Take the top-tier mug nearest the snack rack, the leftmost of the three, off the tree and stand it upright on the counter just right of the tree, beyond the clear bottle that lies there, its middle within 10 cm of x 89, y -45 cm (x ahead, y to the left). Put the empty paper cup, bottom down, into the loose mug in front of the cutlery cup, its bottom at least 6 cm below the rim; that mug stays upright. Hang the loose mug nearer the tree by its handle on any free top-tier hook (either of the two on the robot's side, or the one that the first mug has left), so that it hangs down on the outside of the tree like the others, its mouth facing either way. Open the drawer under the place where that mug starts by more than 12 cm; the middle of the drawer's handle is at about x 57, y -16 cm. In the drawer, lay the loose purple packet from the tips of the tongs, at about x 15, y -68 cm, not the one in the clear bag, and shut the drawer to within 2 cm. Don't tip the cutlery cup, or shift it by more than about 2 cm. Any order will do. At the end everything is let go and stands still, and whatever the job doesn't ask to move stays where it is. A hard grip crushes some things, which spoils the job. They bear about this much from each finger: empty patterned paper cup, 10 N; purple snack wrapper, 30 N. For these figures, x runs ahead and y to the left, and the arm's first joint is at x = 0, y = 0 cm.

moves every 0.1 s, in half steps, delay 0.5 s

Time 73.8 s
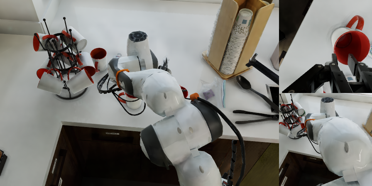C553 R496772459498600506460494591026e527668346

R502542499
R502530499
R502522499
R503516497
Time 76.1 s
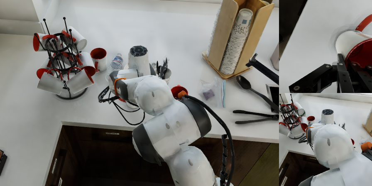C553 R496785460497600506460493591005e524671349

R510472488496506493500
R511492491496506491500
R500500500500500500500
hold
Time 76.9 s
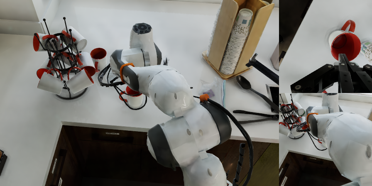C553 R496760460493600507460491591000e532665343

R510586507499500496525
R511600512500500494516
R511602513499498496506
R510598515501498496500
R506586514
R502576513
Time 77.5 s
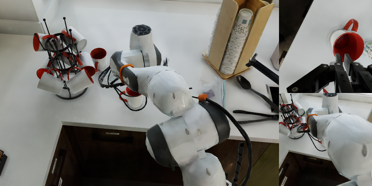C553 R497766459495600506460493591021e530666345

R497560510
R495548509
R495534509
R496526507
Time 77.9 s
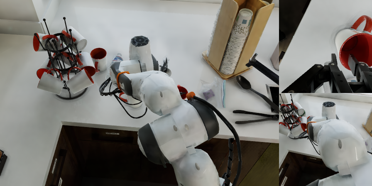C553 R499781460499600505460495591027e525670348

R496516507
R496512507
R494508507
R494506507
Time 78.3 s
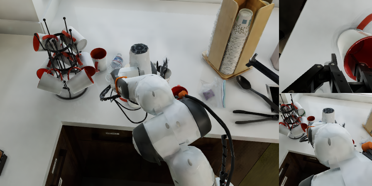C553 R499789460500600505459495591027e522673351

R494504507501500504472
R495504505501500504472
R496502505501500504475
R499502504501500502485
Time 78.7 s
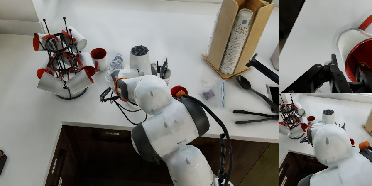C553 R499791460500600505459495591027e521674352

R499500502500500500495
R501500498498500499495
R501488498498500499495
R501474498
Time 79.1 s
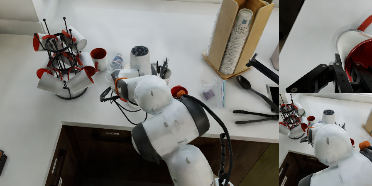C553 R499791461498600506460494591005e521674352

R501444498
R501412498
R501374496
R505346495
R507332491
R508330488
R508374488499504496495
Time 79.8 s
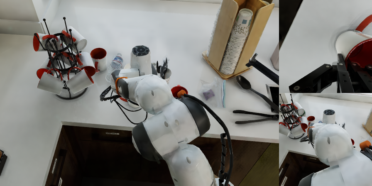C553 R498789462497600506459493591005e523673351

R508420488500504494495
R510458488498506493495
R512478489498506491495
R511482491498506491495
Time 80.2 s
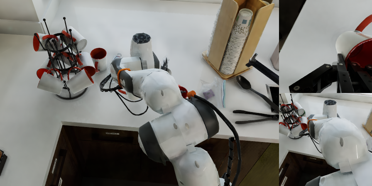C553 R498770463495600506458493590005e527669348

R510482493498506491495
R508482494498504493495
R505482497
R502486499
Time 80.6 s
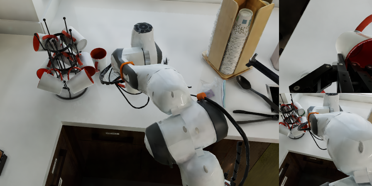C553 R497762462494600506457492590005e530666345

R502492501
hold
hold
hold
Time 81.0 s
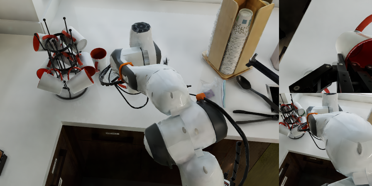C553 R498761461498600505459494591005e530666345

hold
R479478492497510512495
R460456487492522523495
R441436481489530532495
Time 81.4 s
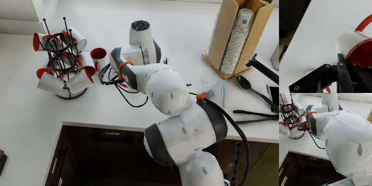C553 R499760461498600505459495591005e530666345

R430424482487534540495
R428422482486534542495
R428424484484536543495
R430428484482536543495
R429430486480534542495
R426432489480534542495
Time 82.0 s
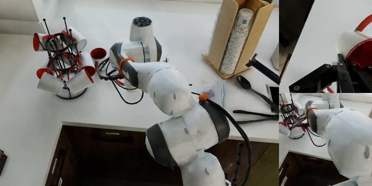C553 R493753459489599502471495596005e532665344

R424432491478534542495
R421432492476532541495
R419432494475532543495
R418434497475532543495
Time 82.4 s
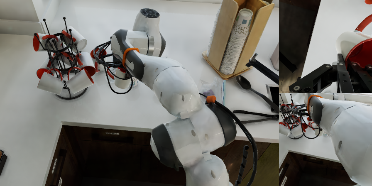C553 R484741456470595498489499599005e535663342

R417434499473532542495
R417436499471530542495
R416438501471528542495
R415440505470528541495
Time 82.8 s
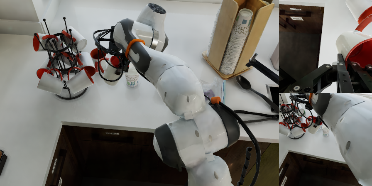C553 R473731453452588493504510599005e536663341

R416442509470528541495
R415446513467526543495
R414448517465526542495
R412452523466524540495
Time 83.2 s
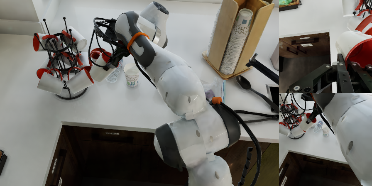C553 R461722451436576491515525596005e536663341

R411456527464524540495
R408458530464522540495
R410460533464520540495
R411460535464520540495
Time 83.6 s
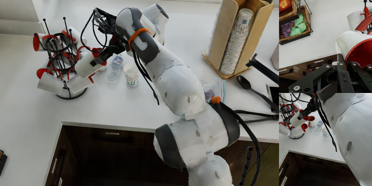C553 R449712449421560489520543588005e536663342

R412460537461520541495
R416462539464518540495
R426468539467518534495
R440476541471516529495
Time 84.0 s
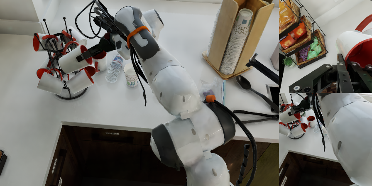C553 R436704449410542487517561577005e533665344

R457490554478514521495
R471502565485514517495
R482510570488512511495
R487512569491512510495
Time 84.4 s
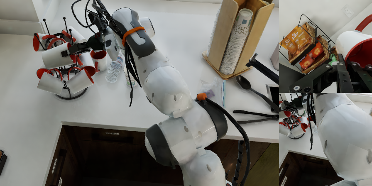C553 R423697448404523486508576565005e530667346

R488512563493510509495
R487510559493510509495
R488510557493508510495
R489510555493508510495
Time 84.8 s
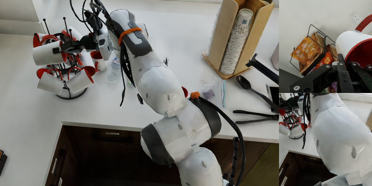C553 R418696450402515486504581558005e527669348

R492510552493508509495
R496510545493508509495
R497508539493506509495
R498506537493506509495
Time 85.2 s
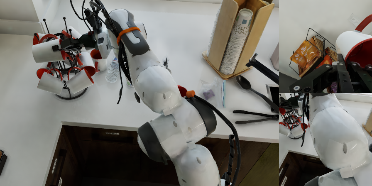C553 R416696454402514488505582557005e525671351

R500506535493506509495
R500506535495506509495
R502508530496506505495
R500506521
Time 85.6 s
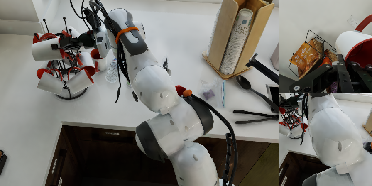C553 R415697456402514488505582557005e524673353

R497502510
R498498501
R497496497
hold
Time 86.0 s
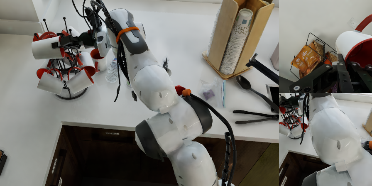C553 R415697460401511490503584555005e524674354

hold
hold
hold
R507512498497500503495
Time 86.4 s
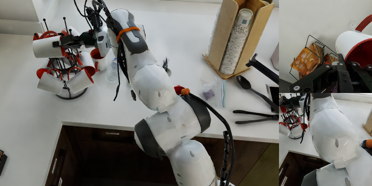C553 R415698461401510490503584555005e523675356

R509524496495500505495
R507540496497502503495
R506556493501502502495
R504564493510502501495
R502566494515504500495
R501568496519506499495
R499570496523506498495
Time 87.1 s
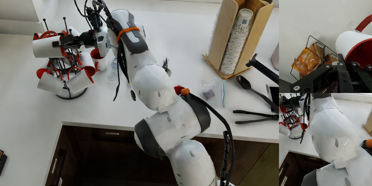C553 R415699461401509490503585553005e523675356

R500572494530506496495
R498574491534506497495
R498576491538506496495
R498576491541506495495
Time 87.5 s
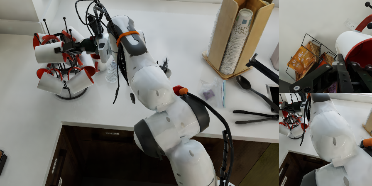C553 R415708461401510492504583556005e522676356

R500574494543506496495
R500570494543504496495
R502550494532504497495
R502546494531502494495
